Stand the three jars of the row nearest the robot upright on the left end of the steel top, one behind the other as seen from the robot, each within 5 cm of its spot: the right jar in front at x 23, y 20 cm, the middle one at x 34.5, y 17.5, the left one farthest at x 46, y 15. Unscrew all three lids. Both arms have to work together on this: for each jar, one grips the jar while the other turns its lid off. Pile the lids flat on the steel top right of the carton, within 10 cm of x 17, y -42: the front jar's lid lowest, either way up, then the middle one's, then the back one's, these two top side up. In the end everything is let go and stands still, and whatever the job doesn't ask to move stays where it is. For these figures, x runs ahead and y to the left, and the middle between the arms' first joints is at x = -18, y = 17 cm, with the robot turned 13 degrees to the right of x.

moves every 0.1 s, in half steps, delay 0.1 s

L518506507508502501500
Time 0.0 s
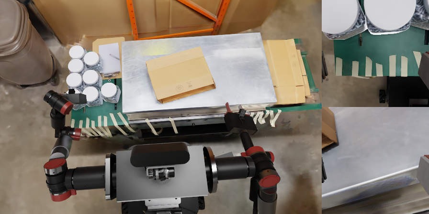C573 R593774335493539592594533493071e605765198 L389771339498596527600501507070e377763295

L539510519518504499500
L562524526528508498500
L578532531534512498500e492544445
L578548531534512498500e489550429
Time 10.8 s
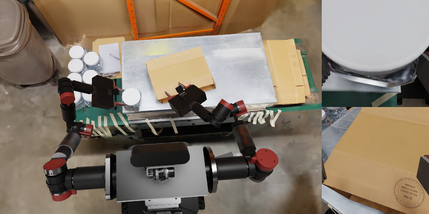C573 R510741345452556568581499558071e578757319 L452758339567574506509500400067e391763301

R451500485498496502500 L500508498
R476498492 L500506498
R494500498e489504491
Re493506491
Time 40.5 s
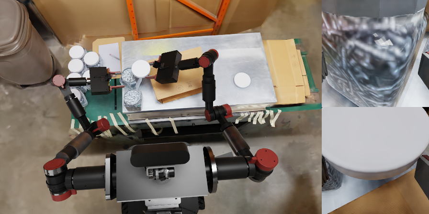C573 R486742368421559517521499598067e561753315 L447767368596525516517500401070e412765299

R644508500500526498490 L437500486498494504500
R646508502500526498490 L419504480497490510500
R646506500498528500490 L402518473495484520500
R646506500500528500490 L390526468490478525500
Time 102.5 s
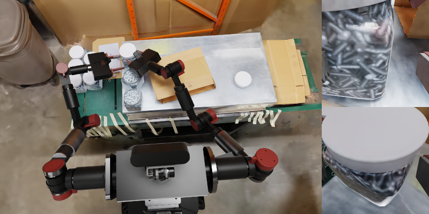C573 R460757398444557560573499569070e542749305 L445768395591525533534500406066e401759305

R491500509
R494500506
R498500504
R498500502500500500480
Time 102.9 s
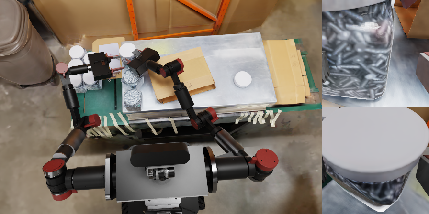C573 R460757399444557560573499569070e542748306 L445768395591525533534500406066e401759305

R500500500500500500480
R500500500500500500482
R500500500500500502482
R500500500500500502483
hold
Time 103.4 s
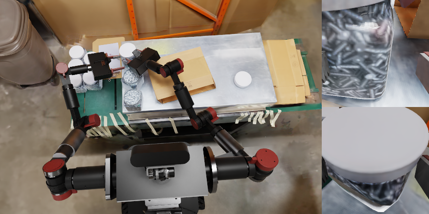C573 R460757400444556560573499569068e542748306 L445768395591525533534500406066e401759305

hold
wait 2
L500500500500500500489
L500500500500500500489
L500500500500500500494
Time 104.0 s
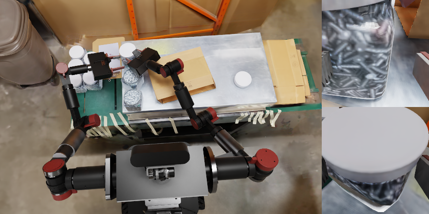C573 R460757400444556560573499569067e542748306 L445768395591525534535500406058e401759305

hold
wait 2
R500498502500496500490
R500498502500494500490
R502500504500488500490
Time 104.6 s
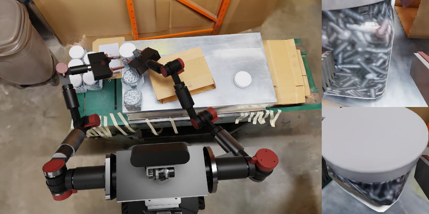C573 R460757400442556559571499570067e543748307 L445768395591525533535500406057e401759305

R504500504500482500490
R504500504500480500490
R504500504500480500486
R502500504500486502487
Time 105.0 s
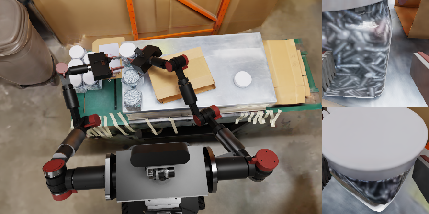C573 R461757401435556551561499580064e546746310 L445768395591525533535500406057e401759305

R502500502500490502487
R500496500
R500492500
R500490500
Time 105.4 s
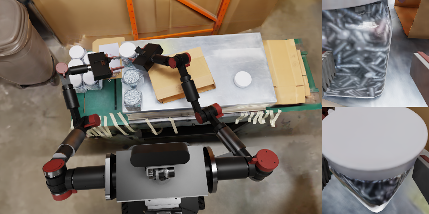C573 R461757401432556547557500582064e547745312 L445768395591525533534500406057e401759305

R498488500
R498490500e490492495
R498496500e490496495
R498500498500500500488
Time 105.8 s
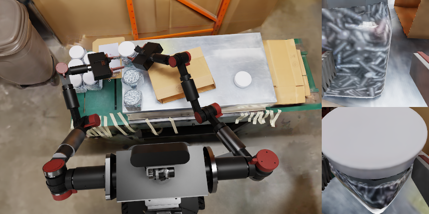C573 R460754401432556547557500582062e546744312 L445768395591525533534500406057e401759305

R500500500500500500489
R500500500500500500489
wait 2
R500504500
R500510500
R500510500
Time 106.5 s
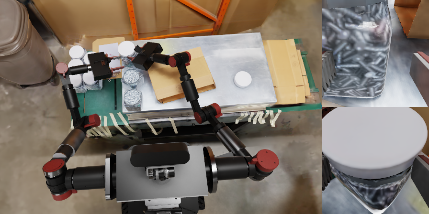C573 R460755401432555547557499582062e546744312 L445768395591525533534500406057e401759305

R500510500
R500506500 L500500500500500500510
L500500500500500500510
hold
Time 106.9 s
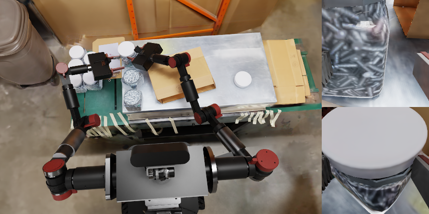C573 R460755401431555548556499583061e546745312 L445768394591525533534500406066e401759305

hold
hold
hold
R500502500500500500514
R500502500500500500509
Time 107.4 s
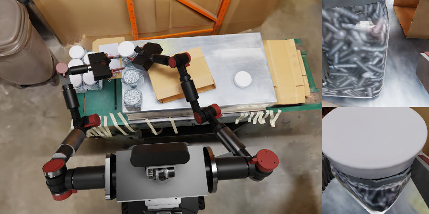C573 R460755401431555548556499583063e546745311 L445768394591525533534500406066e401759305

R500502500500500498505
hold
hold
hold
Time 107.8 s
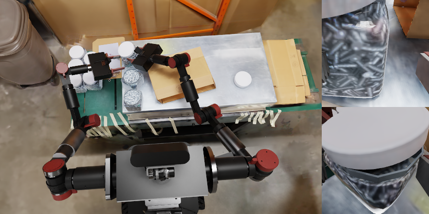C573 R460757401432556547556499583070e546745311 L445768394591525533534500406066e401759305

R506494496
R513490491
R511490489500508500500
R509494487500516500500
R501500486500524500500
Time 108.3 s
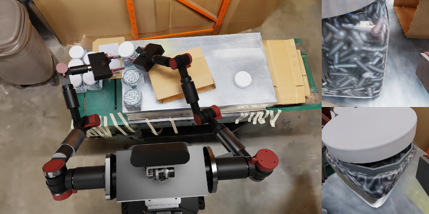C573 R462754400434556551560499580070e545747309 L445768394591525533534500406066e401759305

R493506487500532500500
R491506489500526500500
R492502493500518500500
R492504501500510500500
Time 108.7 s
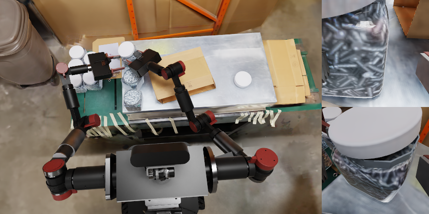C573 R461755397446556563575500566070e540750303 L445768394591525533534500406066e401759305

R489506507
R493504508
R496500506
hold
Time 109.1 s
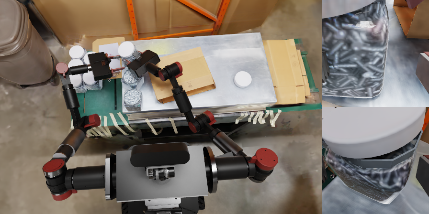C573 R460757398447556563576500565070e540749302 L445768394591525533534500406066e401759305

hold
hold
hold
R502498502504492494500
R502496504507484490500
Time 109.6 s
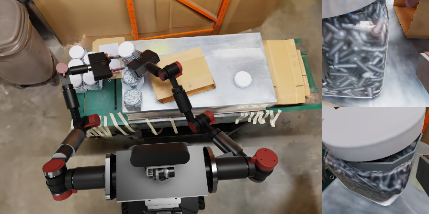C573 R459757398446556563574497567070e540749304 L445768394591525533534500406066e401759305

R501492508507482490500
R501490508509480491500
R503490508509478489500
R503492508509478489500
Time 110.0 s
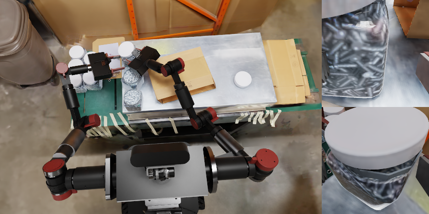C573 R460755399442557558564489576070e542747307 L445768394591525533534500406066e401759305

R503492508507482490500
R504494506505486492500
R502494502504492496500
hold
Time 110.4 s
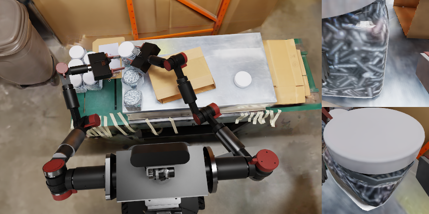C573 R460754401438558553553481582070e545744311 L445768394591525533534500406066e401759305

hold
hold
hold
R498506504500500502500
R496510506500500504500
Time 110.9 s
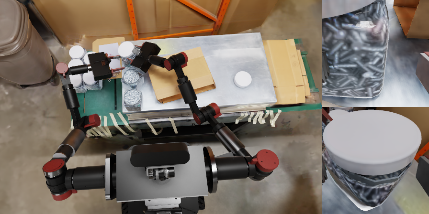C573 R460753401438557554553481582070e545744311 L445768394591525533534500406066e401759305

R494508506
R494504506
R494500504
R494500504
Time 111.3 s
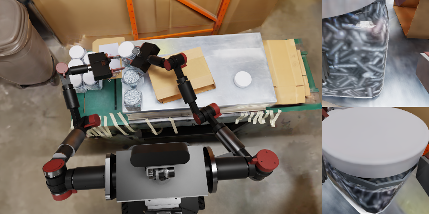C573 R459755402437557553554482582070e545744311 L445768394591525533534500406066e401759305

R498500502500500500494
R500500500500500500494
R500500500500500500495
R500500500500500500505
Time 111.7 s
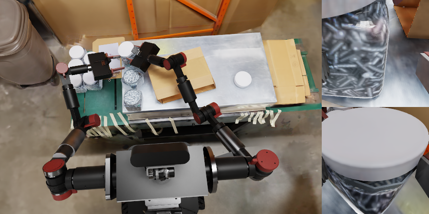C573 R459756402437557553554482583068e545743312 L445768395591525533534500406066e401759305

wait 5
R500488500
R500476500
R502474498499500510500
R506476494499500520500
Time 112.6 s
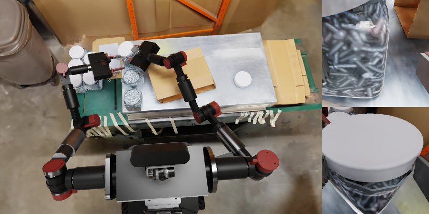C573 R459750402436554554554483582065e545744311 L445768395591525533534500406066e401759305

R511480493496500528500
R513482491496500532500
R511486493496500526500
R508492495497500520500
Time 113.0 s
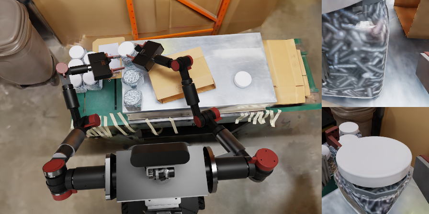C573 R460747400426542552556496583064e546750308 L445768395591525533534500406066e401759305

R504496496499500510500
hold
hold
hold
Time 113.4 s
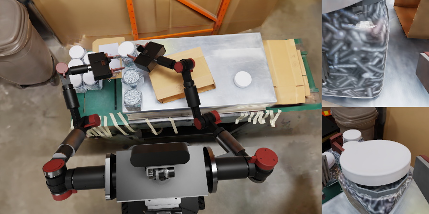C573 R461746400424539552556499583064e546752306 L445768395591525533534500406066e401759305

hold
R498506500499508492514
R496512498497514482506
R494514494498516478500
R494514494498518476500
R492516493498518476500
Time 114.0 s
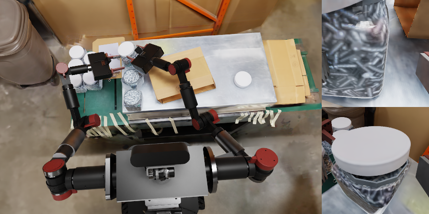C573 R461750400436549558564494576069e543750306 L445768395591525533534500406066e401759305

R492518497497520480500
R490520499501520488500
R490520501506518496500
R494512500504510498500
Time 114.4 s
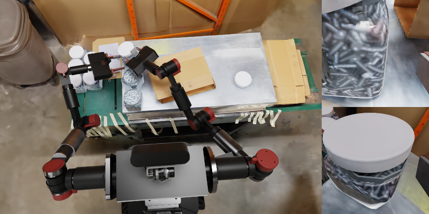C573 R459753400452555568575485564069e539745304 L445768395591525533534500406066e401759305

R498504500
hold
hold
hold
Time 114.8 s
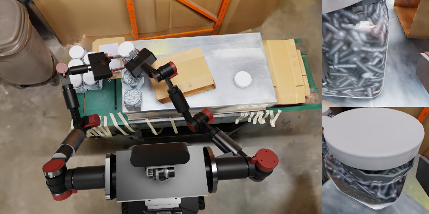C573 R458755399453556568575485564069e538746303 L445768395591525533534500406066e401759305

R498500506
R495500512
R495500510
R495500508
R496500506
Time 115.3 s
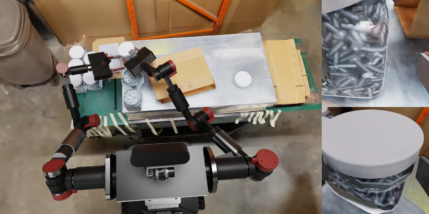C573 R458755401453556568575484564069e538744304 L445768395591525533534500406066e401759305

R496500506
R498500504500500500494
R500500500500500500494
R500500500500500500495
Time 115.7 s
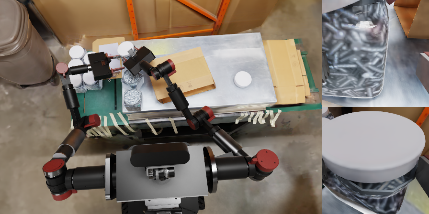C573 R457755401453556568575485564069e538743305 L445768395591525533534500406066e401759305

R500500500500500500495
R500500500500500500495
R502498498500500500505
R504498494
R502498496
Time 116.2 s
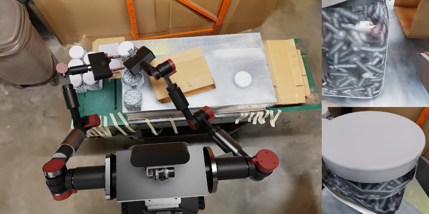C573 R457753401453555569575485564069e538743305 L445768395591525533534500406066e401759305

hold
hold
hold
R500490500
R500476500
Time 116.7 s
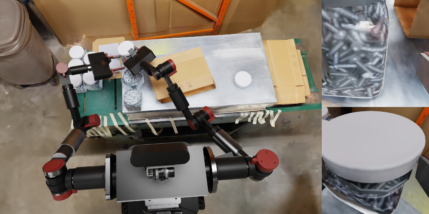C573 R457754401453556568575485564069e538744304 L445768395591525533534500406066e401759305

R500476498503500510500
R500480496507500519500
R504486496506500524500
R504486494508500529500
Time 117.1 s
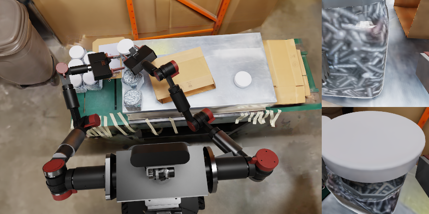C573 R458748401447547571577491564069e538748302 L445768395591525533534500406066e401759305

R504494494506502523500
R502496496505500518500
R500496498501500510500e514516499
Re510504507
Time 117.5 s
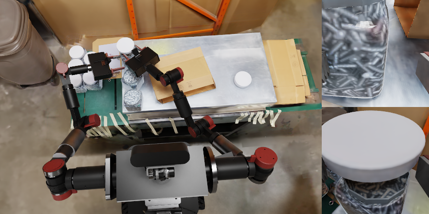C573 R458747400442537572577499563069e540755298 L445768395591525533534500406066e401759305

hold
hold
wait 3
R516488497 L484498493
R532476494 L467496488
